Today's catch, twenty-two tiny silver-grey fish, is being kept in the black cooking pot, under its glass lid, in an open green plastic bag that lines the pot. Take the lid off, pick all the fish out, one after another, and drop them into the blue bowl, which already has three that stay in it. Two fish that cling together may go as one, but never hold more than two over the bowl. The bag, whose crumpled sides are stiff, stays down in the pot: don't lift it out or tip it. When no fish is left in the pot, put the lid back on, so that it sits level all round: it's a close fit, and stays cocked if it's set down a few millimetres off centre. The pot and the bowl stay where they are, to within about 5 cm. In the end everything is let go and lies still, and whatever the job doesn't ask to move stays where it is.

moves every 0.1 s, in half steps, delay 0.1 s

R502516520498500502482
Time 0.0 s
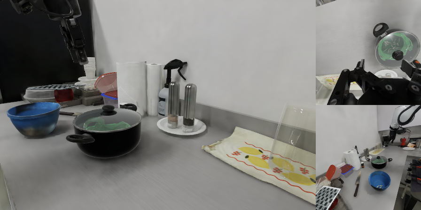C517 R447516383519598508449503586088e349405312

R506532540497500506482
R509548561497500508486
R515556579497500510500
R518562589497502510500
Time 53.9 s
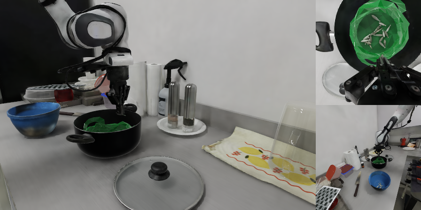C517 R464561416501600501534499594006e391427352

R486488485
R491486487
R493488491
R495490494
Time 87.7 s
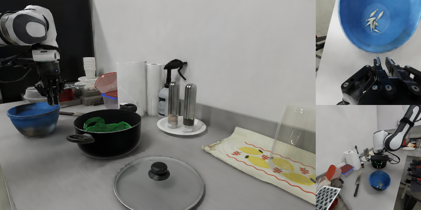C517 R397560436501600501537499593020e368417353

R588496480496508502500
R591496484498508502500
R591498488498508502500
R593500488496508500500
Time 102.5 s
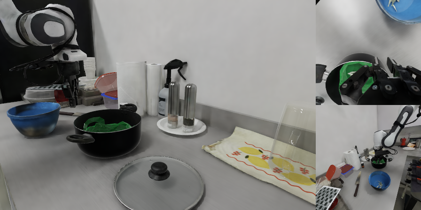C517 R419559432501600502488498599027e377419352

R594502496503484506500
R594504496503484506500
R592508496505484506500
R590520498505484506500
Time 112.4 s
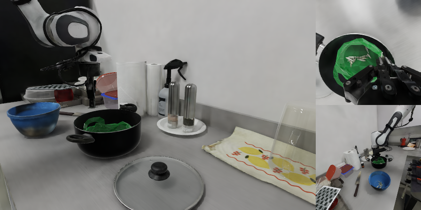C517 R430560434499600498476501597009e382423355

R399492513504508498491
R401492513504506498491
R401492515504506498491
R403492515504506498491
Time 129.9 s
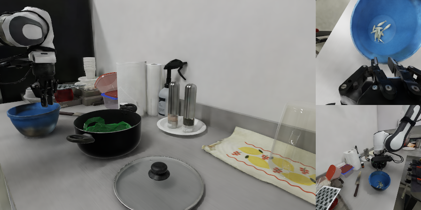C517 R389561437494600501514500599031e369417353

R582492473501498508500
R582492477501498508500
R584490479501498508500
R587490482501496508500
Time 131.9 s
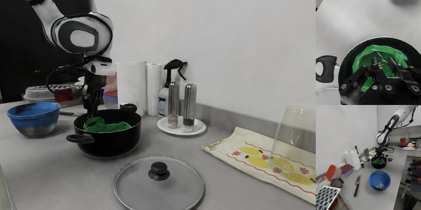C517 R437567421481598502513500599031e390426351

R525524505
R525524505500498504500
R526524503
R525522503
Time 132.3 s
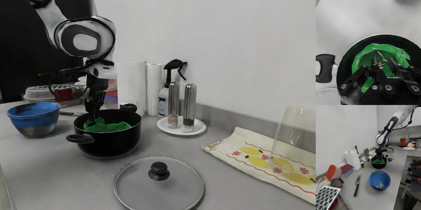C517 R438569421481598502513501599031e392427352

R521516504
R517512506
R515508508
R515506506
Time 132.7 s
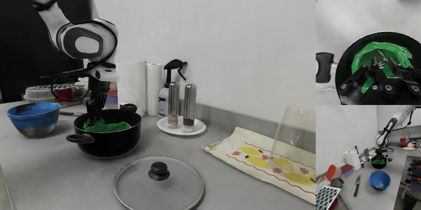C517 R439570420480598502513501599031e393428352

R515506506
R513506505
R508506503
R504504502
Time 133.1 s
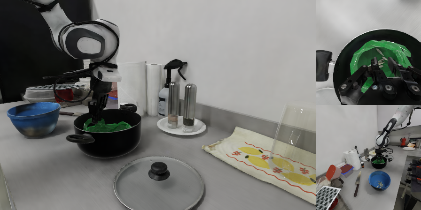C517 R441571421480598502512500599031e394429353

hold
hold
hold
hold
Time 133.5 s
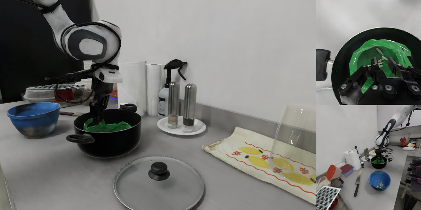C517 R441571421479598502512501599031e395430353

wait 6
R490520499500500498500
R482542502499500494500
R476568503499500492500
R473588507501500488500
R477598507499500488500
R483598506499500490500
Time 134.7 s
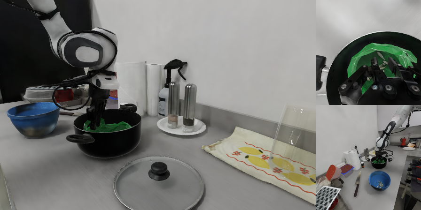C517 R437580422481598502511500599031e396433356

R492570505499502492500
R502544504499502492500
R500500500500500500500
hold
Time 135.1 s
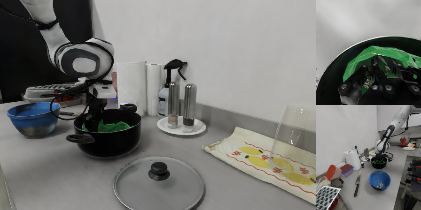C517 R436585421481598501511501599031e397435358

R500496502
R500496502
R500496502
R500496502
R500496500
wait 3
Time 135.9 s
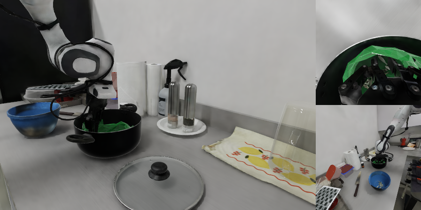C517 R436585421481598502511501599031e396435358

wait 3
R504476500499500494500
R510452501499500490500
R517426504498500484500
R516412502496502480500
R516406502493502477500
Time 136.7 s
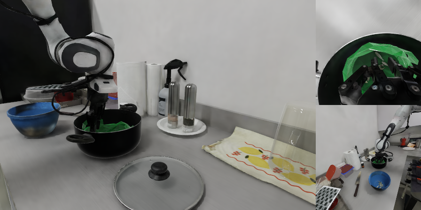C517 R439577424485599503510499599031e394432356

R516406500493504477500
R514410502493504477500
R516416500493504477500
R512444497494504483500
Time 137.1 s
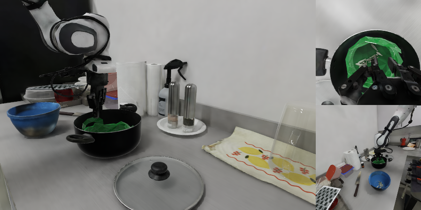C517 R442563426495600502510499599031e387425353

R505470491497504488500
R501492490497502492500
R501502488495502494500
R501506492495502494500
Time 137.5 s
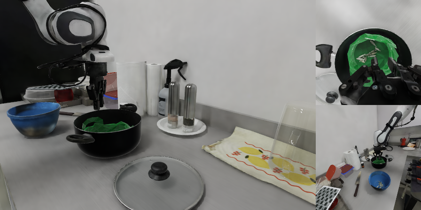C517 R442559425497600501511499599031e384422352

R502504496497502494500
hold
hold
hold
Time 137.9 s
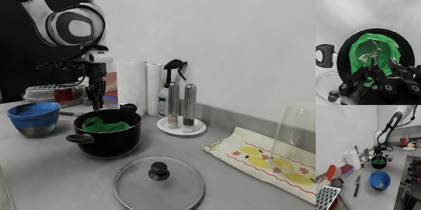C517 R442559425499600499511501599031e384422352

hold
hold
hold
hold
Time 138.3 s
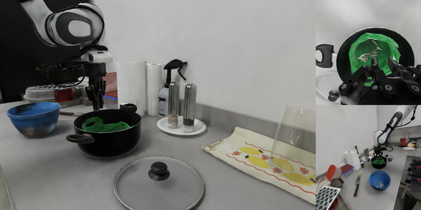C517 R442559425500600500512500599031e383422352

hold
hold
R502504500500484500491
R506508501500468500491
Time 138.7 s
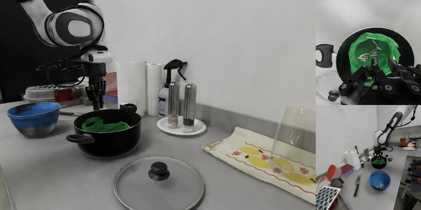C517 R442559425500600500511500599029e383422352

R508512503500456502494
R511516505500448502500
R515520506500446502500
R517524510500444502500
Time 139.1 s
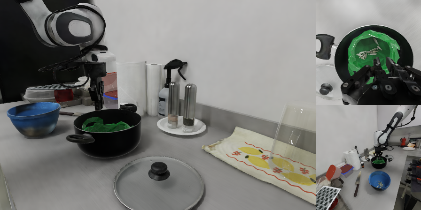C517 R443560424501600499489501599021e384422352

R517526512500442504500
R520528516502442504500
R522528518502442504500
R522528520502444504500
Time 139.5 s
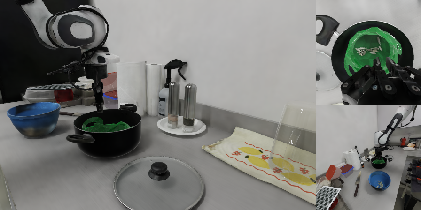C517 R444561424501600499463501593021e386423352

R522526520502444504500
R522526522502444504500
R524526521502442504500
R524526521502442504500
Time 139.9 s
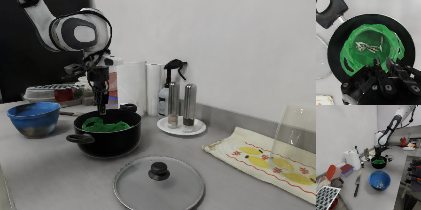C517 R446563424501600499440502580021e389425352

R524528521502442504500
R524528521502444504500
R523528524502444504500
R523528524502444504500
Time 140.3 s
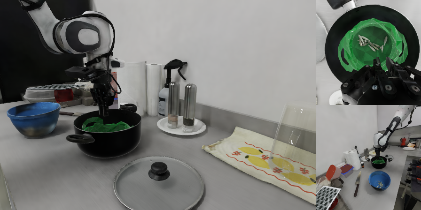C517 R448565425501600499420502560021e392427351

R523526524502442504500
R524526521502442504500
R524526521502444504500
R524526521502444504500
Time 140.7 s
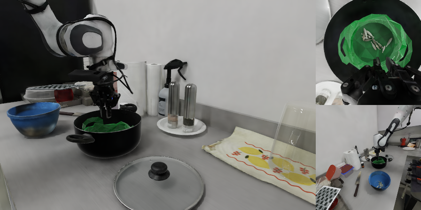C517 R450568426502600499407502536021e395429351

R524526521503444506500
R524526521503444506500
R520522518503460506500
R516518516501476506500
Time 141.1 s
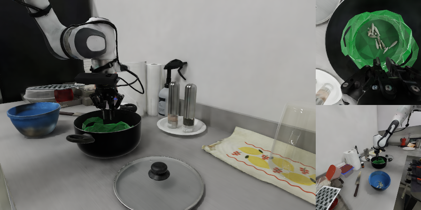C517 R452570426502600499401502512021e398431351

R512514515500486504500
R510510515500492504500
R507508513500494504500
R509508513501496506500
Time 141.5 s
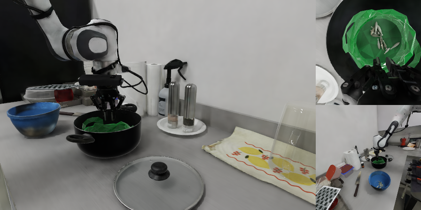C517 R452570427502600499400502508021e399433351

R507508509500496504500
R507508507
R504506504
hold
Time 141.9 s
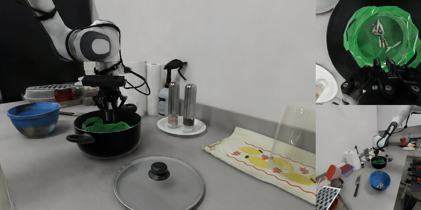C517 R453572428500600500400500506021e401434351

hold
R496496498
R496496498
R498496496
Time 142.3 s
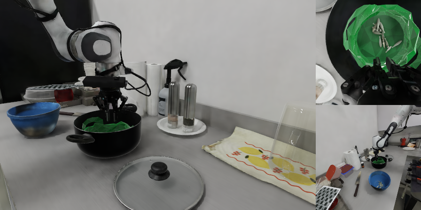C517 R453572429500600500400500506021e401435351

R498496496
R498496496
R498496496
R498496496
R498520496500500500495
R496542496500500500495
R496568498
R498588502500498500500
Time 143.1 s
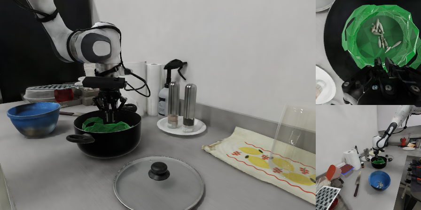C517 R452574428499600499400499505016e402436352

R503598508
R505600513
R510576517
R512550519503500494500
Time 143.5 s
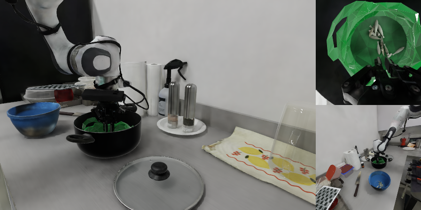C517 R450586427497600498400497504016e405441354

R516528518503500494500
R516514516503502494500
R516510514503502494500
R513512513503502494500
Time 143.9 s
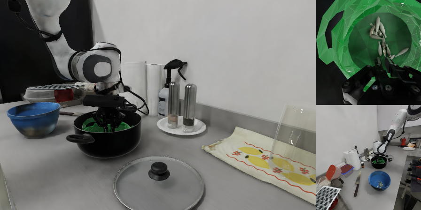C517 R451588428498600499400498503016e406444356

R509516509
R505518508
R502514498
R503508490
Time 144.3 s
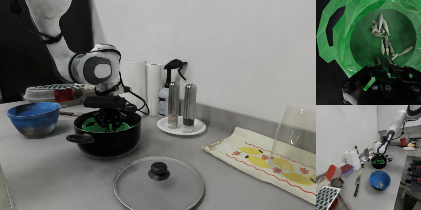C517 R452590429500600500400500503016e406445357

R502502482
R501500476
R497500470
R492498467
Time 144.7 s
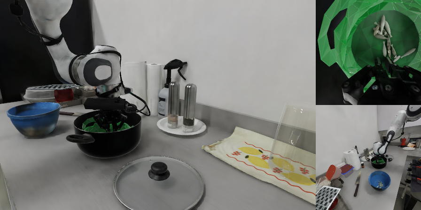C517 R453591427501600500400501504016e406445357

R492496463
R492492461
R490494463
R490494467
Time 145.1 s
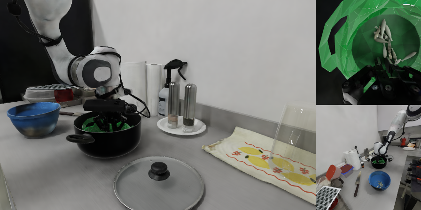C517 R453591425501600500400501504016e406445356

R489494473
R489494475
R489494475
R489494475
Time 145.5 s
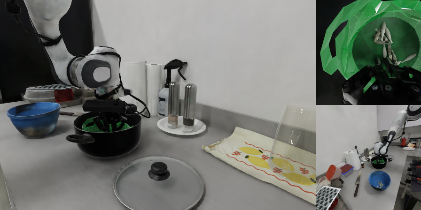C517 R453591424501600500400501504016e407444356

R490496479
R493496487
R495502494
R496508500
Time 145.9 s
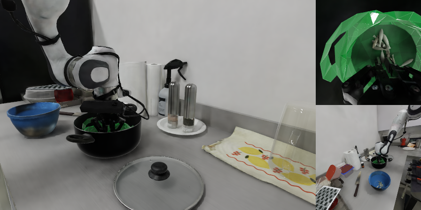C517 R452591421500600500400500505016e406443354

R498508504500498502483
R498506504500498502483
R500508504500500502487
R501508506500500502493
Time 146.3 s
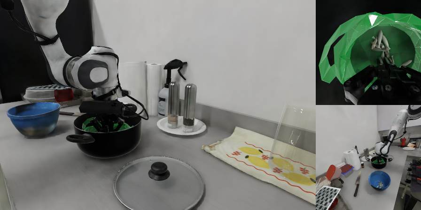C517 R452591420500600500400500504007e406443354

R501486506500500502493
R501464506500500502493
R495440511
R487420511
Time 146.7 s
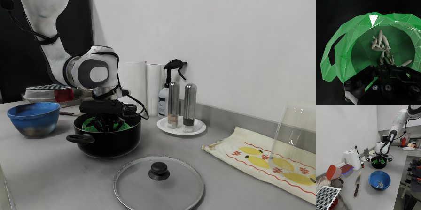C517 R452589421501600501400501504006e405441353

R472400517
R458388519
R448380522
R446378522
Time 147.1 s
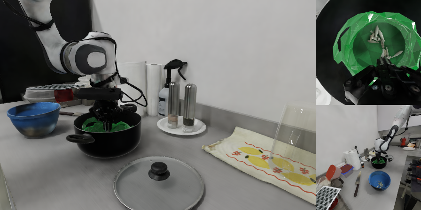C517 R449576424501600501400501503006e401434350

R450386518
R453398515
R467430508
R476458505
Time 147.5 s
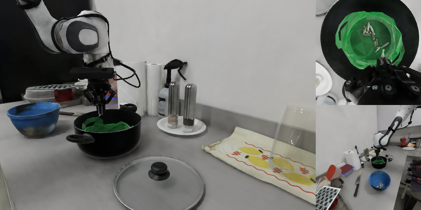C517 R444563427501600500400501502006e394426347

R486480502
R490492503498504504494
R491494507498504504494
R495492509
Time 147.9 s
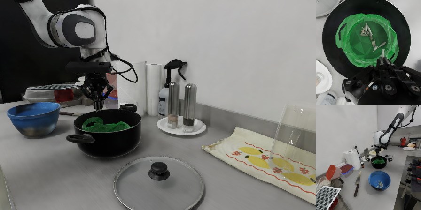C517 R442560426501600500400501503006e392424346

R497492510
R501492510
R503494508
R503498506
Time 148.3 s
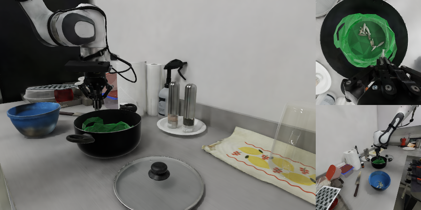C517 R441559427500600500400500504006e392424346

hold
hold
hold
hold
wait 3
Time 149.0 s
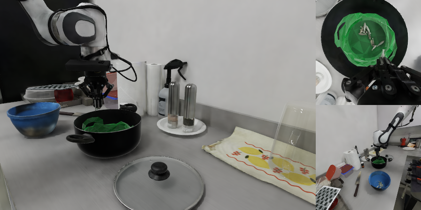C517 R441559427500600500400500504006e391424346

hold
R502504500
R504504498
R478504504
R455502509500498500494
R429502514500496500494
R411500516502494500494
R403496515502494498494
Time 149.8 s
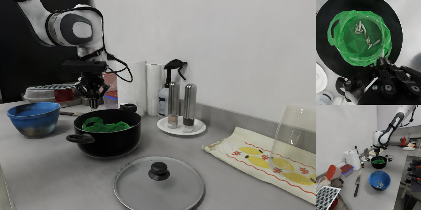C517 R434560430498600498400498503006e390423348

R405490512504494498494
R407488510504494496494
R408486508504494496494
R408486508504494496494
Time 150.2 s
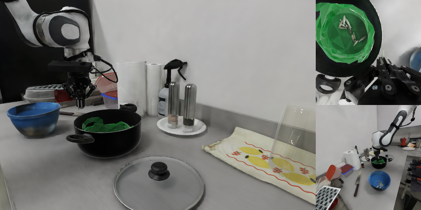C517 R420561433498600498400498500006e386422350

R410488508506494495494
R410488508506494495494
R412488508506492495494
R412488508506492495494
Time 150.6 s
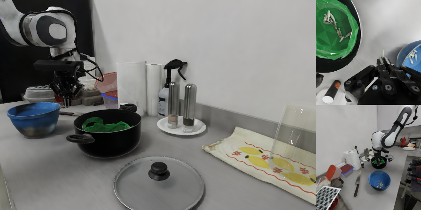C517 R406561436497600498400497497006e381420351

R413488510505492493494
R413490510503494494494
R413492510503494494494
R415500511506494495494
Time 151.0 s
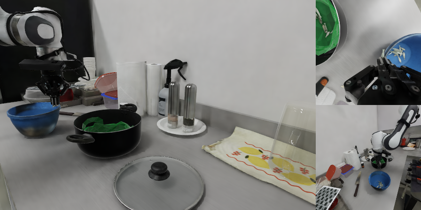C517 R394561439498600498400498494006e378419352

R419508511506492495494
R424524508506492495494
R431540510506492495494
R439560511506492497494
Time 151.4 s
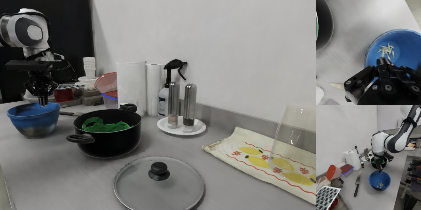C517 R379563441499600498400499491006e374420355

R449576512506494499494
R463586510504494500494
R473588511504494500494
R485562514504494500494
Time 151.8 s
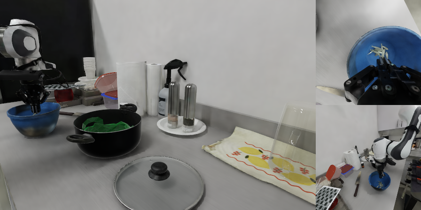C517 R372574440500600497401499488006e375424361

R494534517506496499494
R510486515506496499519
R521450512508496497519
R537424504506494497517
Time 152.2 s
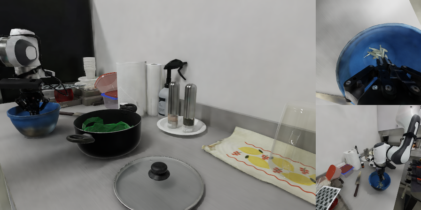C517 R371577442499600498401499488017e376427363

R546408493504492500507
R558406480502490500500
R565412469502490500500
R574432460500490500500
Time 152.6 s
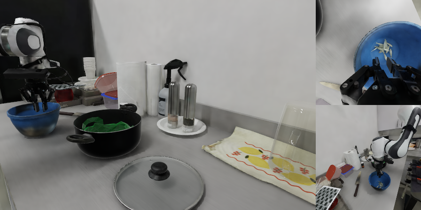C517 R379566443500600500401500486025e376422358

R577448453500490500500
R581466453500488500500
R584478455500488502500
R584486457500488502500
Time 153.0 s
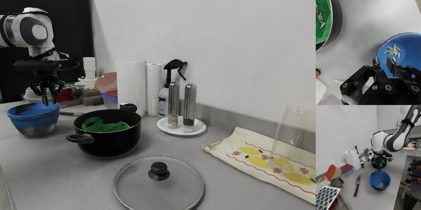C517 R391561440500600499401500484025e377419352

R584488459500490502500
R584490461502490500500
R587488464502490500500
R589488466502488500500
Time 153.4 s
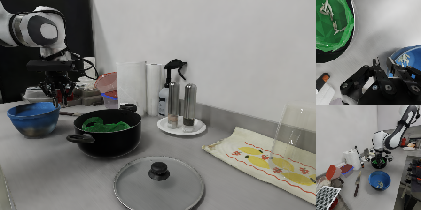C517 R405561434500600499402500481025e381419349

R591488470502488500500
R593488470502490500500
R591492472500490502500
R591496472500490502500
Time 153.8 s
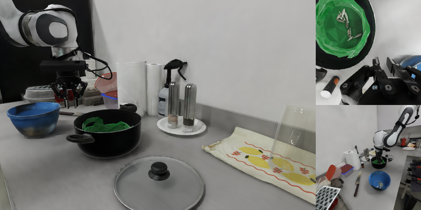C517 R419560429501600499402501478025e384419346

R592500476500490502500
R590514478502490502500
R588524478502490502500
R563522487502490504500
